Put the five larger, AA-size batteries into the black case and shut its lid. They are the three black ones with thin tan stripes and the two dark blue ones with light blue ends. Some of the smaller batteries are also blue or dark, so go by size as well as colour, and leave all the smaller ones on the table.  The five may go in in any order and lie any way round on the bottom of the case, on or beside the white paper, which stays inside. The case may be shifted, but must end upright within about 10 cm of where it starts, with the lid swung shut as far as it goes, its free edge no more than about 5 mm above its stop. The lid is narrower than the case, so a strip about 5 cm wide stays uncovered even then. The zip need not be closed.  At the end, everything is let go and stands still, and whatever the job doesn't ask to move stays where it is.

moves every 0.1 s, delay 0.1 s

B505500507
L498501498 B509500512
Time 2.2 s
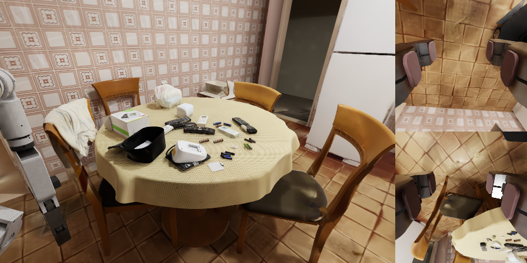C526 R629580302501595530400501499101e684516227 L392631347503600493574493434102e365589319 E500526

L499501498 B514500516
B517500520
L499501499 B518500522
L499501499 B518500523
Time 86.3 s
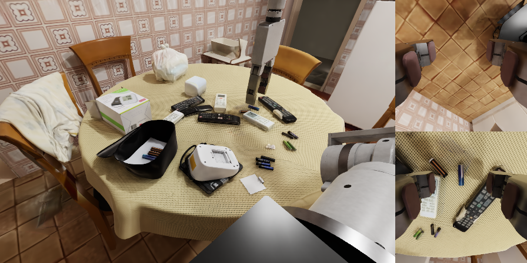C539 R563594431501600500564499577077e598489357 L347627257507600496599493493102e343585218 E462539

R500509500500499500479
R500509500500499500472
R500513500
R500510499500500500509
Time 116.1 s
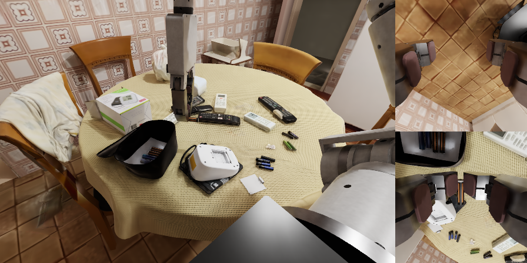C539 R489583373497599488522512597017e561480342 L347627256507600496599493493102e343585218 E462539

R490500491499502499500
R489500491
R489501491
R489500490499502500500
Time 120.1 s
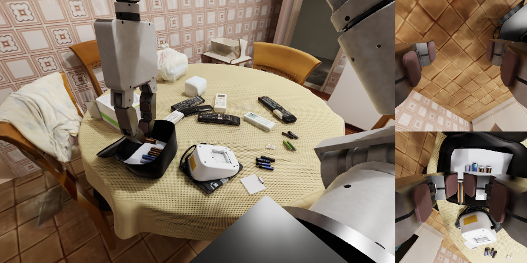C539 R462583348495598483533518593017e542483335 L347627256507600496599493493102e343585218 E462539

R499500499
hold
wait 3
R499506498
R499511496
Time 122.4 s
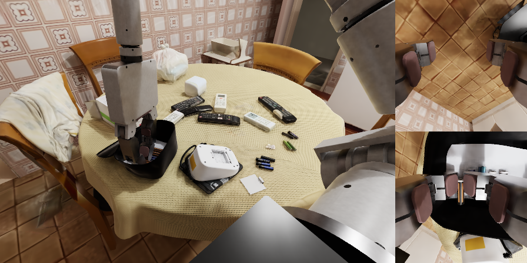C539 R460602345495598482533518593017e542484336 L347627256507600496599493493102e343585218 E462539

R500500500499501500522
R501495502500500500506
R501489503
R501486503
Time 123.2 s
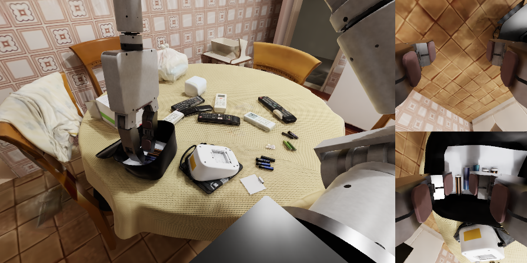C539 R461596347495598482534519592038e542484336 L347627256507600496599493493102e343585218 E462539

R501486502500500501514
R500486503501500500509
R500486503501499500514
R500486502500499500514
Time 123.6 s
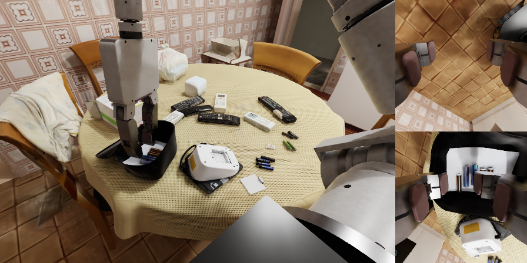C539 R461590348495598482534518592054e542483336 L347627256507600496599493493102e343585218 E462539

R500486502500500500519
R500486502500500500537
R500486501500500500537
R499492501500500500512
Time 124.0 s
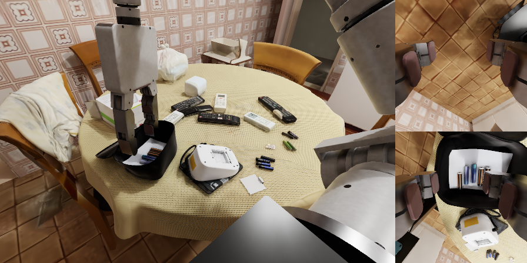C539 R461584349495598482534518592096e542484336 L347627256507600496599493493102e343585218 E462539

R499498500
hold
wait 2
R512498512502500500500e510496502
R544495538505502499500e534486505
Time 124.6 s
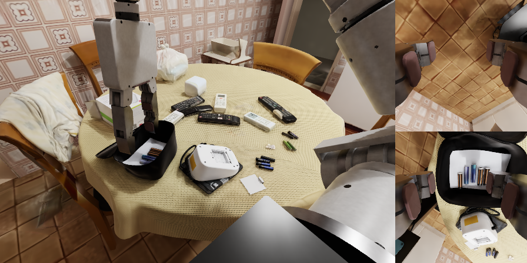C539 R462583349495598483534518592101e544483336 L347627256507600496599493493102e343585218 E462539

R580490561508502498500e562479507
R605489568510502497500e581479506
R608492557509500497500e587485502
R592497539507498498500e577493499
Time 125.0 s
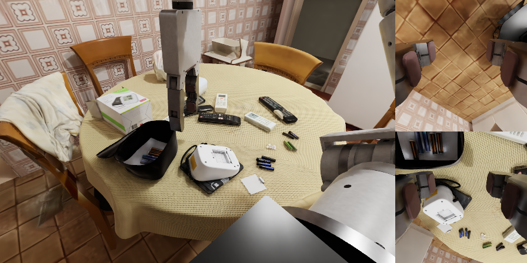C539 R491580370499600493537507593101e564477338 L347627257507600496599493493102e343585218 E462539

R558500520504498500500e552498498
R522500506e522500499
R504499501
hold
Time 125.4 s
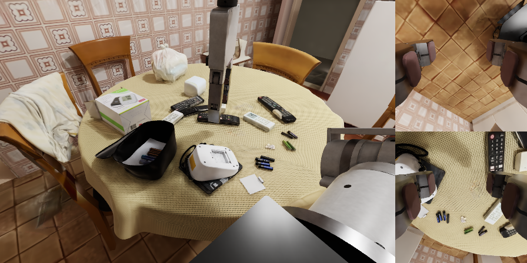C539 R518579382500600500535499594101e586475337 L347627256507600496599493493102e343585218 E462539

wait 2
L504502504501500499500e501501500
L517505518504498495500e503505501
L534508535507496490500e505510503
L551509550509494485500e508514504
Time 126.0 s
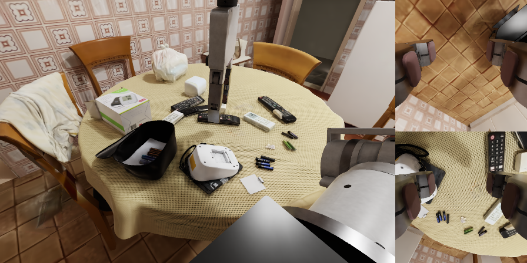C539 R518579382500600500535500594101e586475337 L352629262512599500599488494102e344587218 E462539

L564505561511492480500e511518505
L573496568512491476500e513522505
L579485573512489472500e515523505
L578472574511487469500e517525504
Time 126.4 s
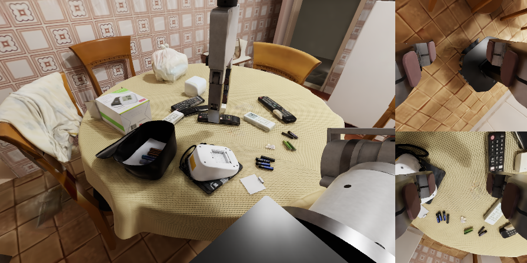C539 R518579382500600500535500594101e586475337 L381628289541589520591458502102e348595220 E462539

L571459572510486468500e518525503
L561449568508486467500e518524503
L548444563506486468500e518522502
L533443556504487470500e517521502
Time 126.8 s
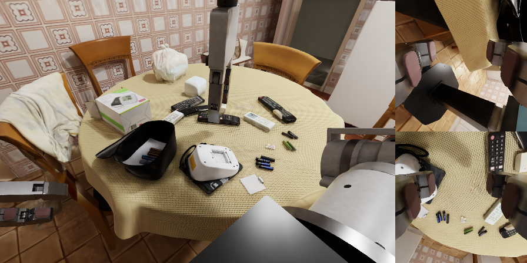C539 R518579382500600500535500594101e586475337 L409609320570557543559420510102e355604221 E462539

L520447546503489472500e516518501
L510455537503491476500e514516499
L503466526502493483500e511512499
L500481514500496490500e506506500
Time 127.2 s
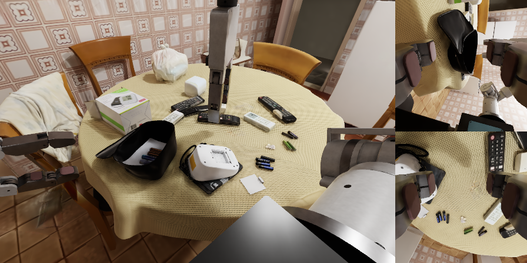C539 R518579382500600500535500594101e586475337 L417588339578526557523403512102e361611222 E462539

L500493505500498496500e502502500
hold
hold
hold
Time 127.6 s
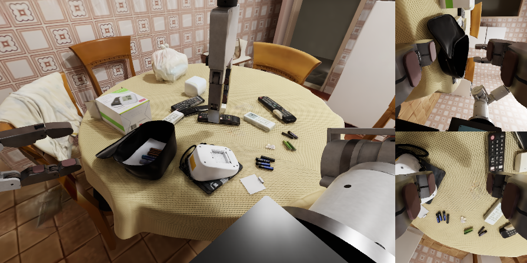C539 R518579382500600500535500594101e586475337 L417584341578521559517402512102e363613222 E462539

hold
L503505503
L507509505
L509510506
L507508505
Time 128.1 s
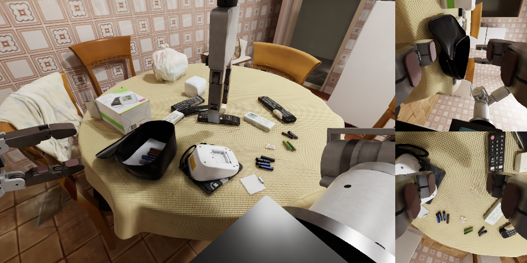C539 R518579382500600500535500594101e586475337 L418586343578520559516402512102e364614222 E462539

L507507505
L509508506
L511508507
L511508507
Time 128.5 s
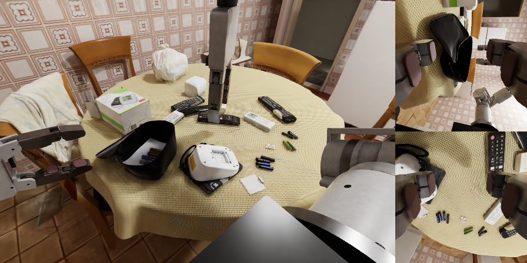C539 R518579382500600500535500594101e586475337 L422590345578520559516402512102e367616222 E462539

L508506505
L509503506
L511501508
L512500508
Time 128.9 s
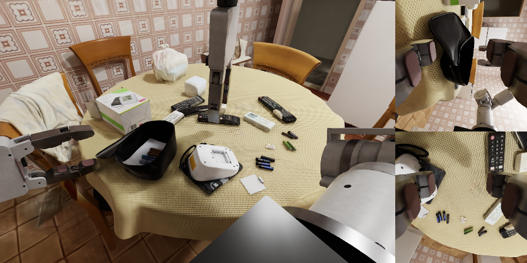C539 R518579382500600500535500594101e586475337 L425592348578520559517402512102e369617224 E462539

L512500508
L510501506
L504498502503502503500
L499495498507502505500
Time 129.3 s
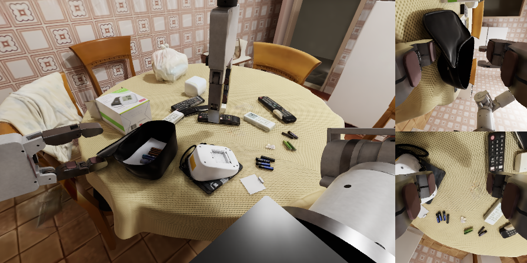C539 R518579382500600500535500594101e586475337 L429592351578521559517402511102e371617226 E462539

L498493497508502506500
L498494497507502506500
L498493498507502505500
L499493497508502505500
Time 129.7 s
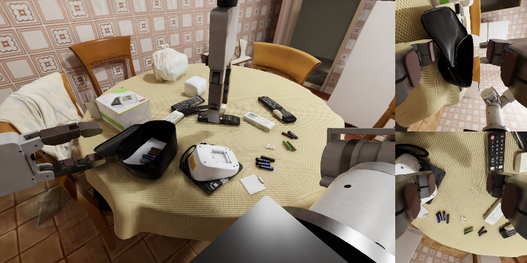C539 R518579382500600500535500594101e586475337 L429589350578521559525403500102e370616226 E462539

L499493496508502506500
L499493496508502506500
L500493496508502506500
L500493496508503506500
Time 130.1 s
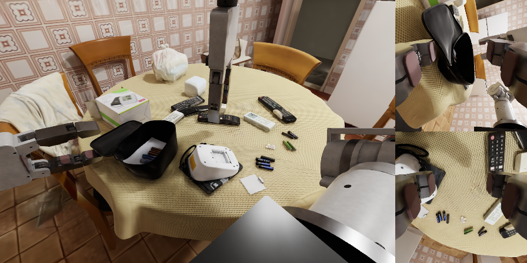C539 R518579382500600500535500594101e586475337 L429587349578520559534407487102e369615226 E462539

L500493496508504506500
L500493496507503505500
L501494495507503505500
L501495494508504506500
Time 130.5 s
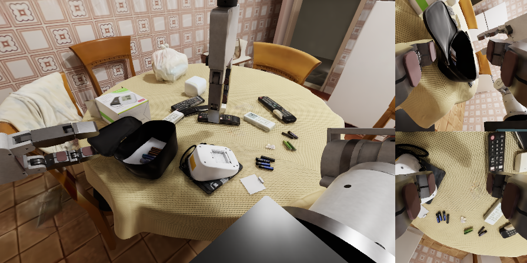C539 R518579382500600500535500594101e586475337 L429584347579520557540412475102e368613227 E462539

L501494494508504506500
L502494495508504505500
L504492495509505505500
L505489494509506506500
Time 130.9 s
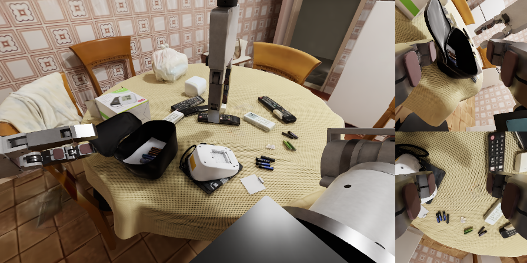C539 R518579382500600500535500594101e586475337 L430581344581520555546420462102e367611228 E462539

L504492496506504504500
L503491498502503501500
L505489497501504500500
L504489498501503500500
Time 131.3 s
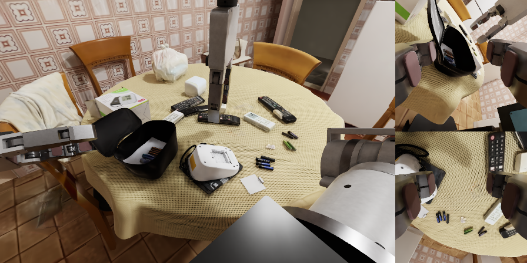C539 R518579382500600500535500594101e586475337 L431578342584520551547425453102e365608230 E462539

L505491498500503500500
L507490497500503500500
L506491498500502500500
L508492498499503501500
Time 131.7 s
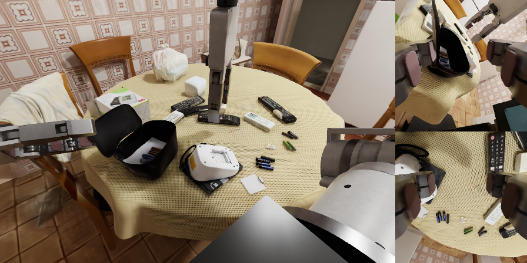C539 R518579382500600500535500594101e586475337 L434574342586520548545425451102e365603233 E462539

L510492496499504502500
L509492497500503502500
L510495497499502503500
L512495496498503503500
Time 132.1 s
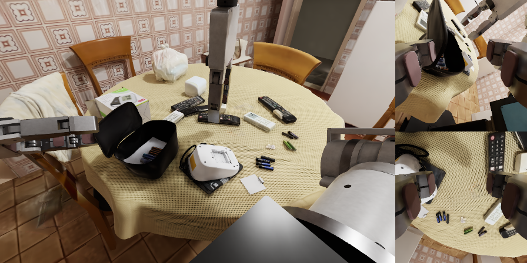C539 R518579382500600500535500594101e586475337 L437571340587523543544425450102e364599236 E462539

L511495497499503503500
L511497497499503503500
L513498496499503503500
L512499497499503503500
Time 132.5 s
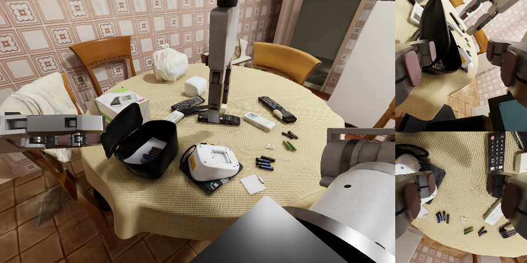C539 R518579382500600500535500594101e586475337 L442569339588527539545426450102e364594239 E462539

L512501497499503503500
L514502497499503503500
L513502497499503503500
L511504496499503503500e498489504
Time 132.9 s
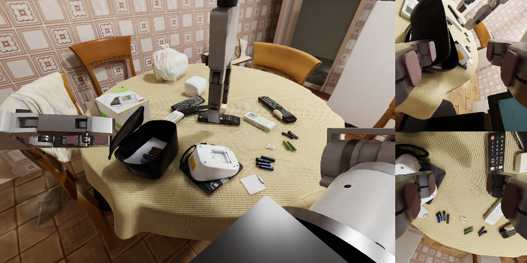C539 R518579382500600500535500594101e586475337 L448570337588532535546428449102e365590242 E462539

L511506495499503504500e498489503
L510506496499503504500
L510506497499503503500
L510508497499503503500
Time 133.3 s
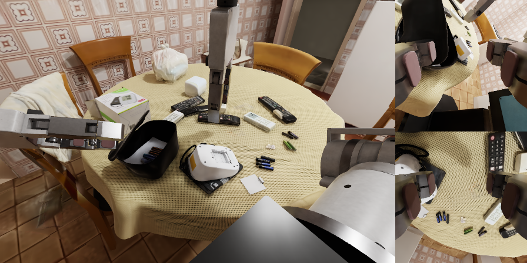C539 R518579382500600500535500594101e586475337 L452572336588537530547429448102e366586243 E462539

L509508497499503503500
L508509497499503503500
L508511497499503503500
L507510498499503503500
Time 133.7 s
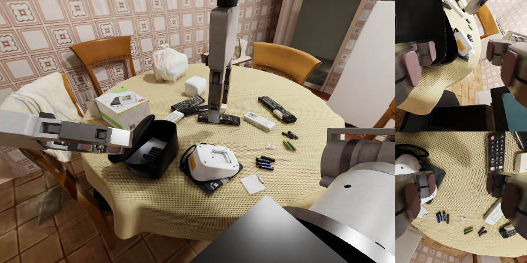C539 R518579382500600500535500594101e586475337 L455575335588541526548430447102e367584245 E462539

L503499499e497489501
L499489499e494487500
L497490499
L497490498
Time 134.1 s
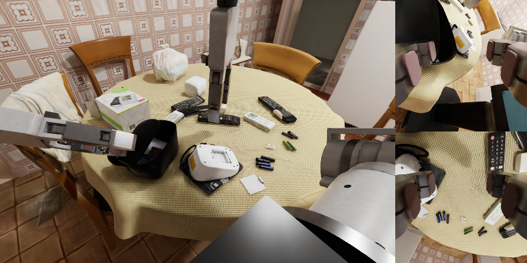C539 R518579382500600500535500594101e586475337 L457576333587544523549431446102e367580246 E462539

L496489497
L495487496
L493488495
L491489495
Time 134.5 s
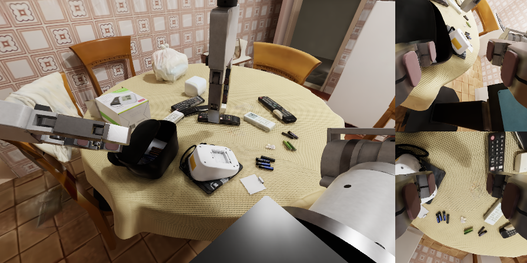C539 R518579382500600500535500594101e586475337 L456571332587543523549431446102e366577246 E462539

L491491495
L495495497
L499498499
hold
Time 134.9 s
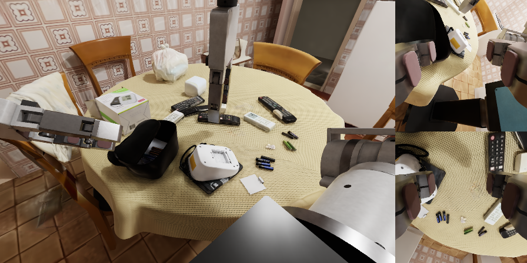C539 R518579382500600500535500594101e586475337 L453568331587543523549431446102e364575246 E462539

hold
hold
hold
hold
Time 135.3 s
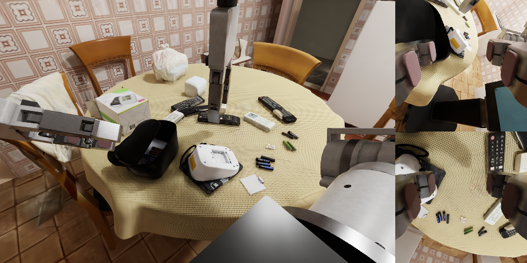C539 R518579382500600500535500594101e586475337 L453568331587543523549431446102e364575246 E462539

hold
hold
hold
hold
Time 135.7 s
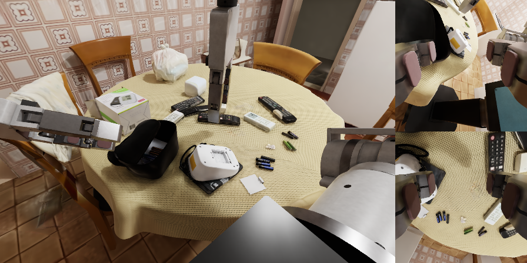C539 R518579382500600500535500594101e586475337 L453568330587543523549431446102e364575246 E462539

hold
hold
hold
hold
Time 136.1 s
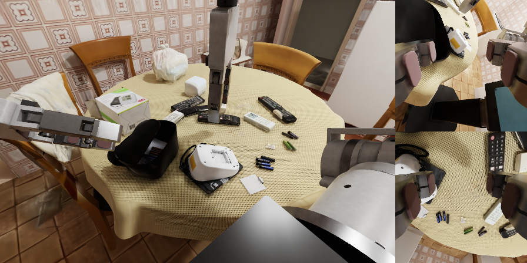C539 R518579382500600500535500594101e586475337 L453568330587543523549431446102e364575246 E462539

done
